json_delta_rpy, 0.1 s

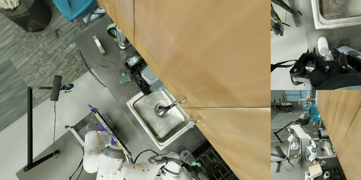R 335 -509 242, 1 0 -100, 97 -26 1, 66. Camera 414 11 1367, 10 10 -99, 73 -69 1

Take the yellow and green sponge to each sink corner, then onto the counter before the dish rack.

{"arm": {"position": {"x": -0.5, "y": 1.5, "z": 18.5}}}
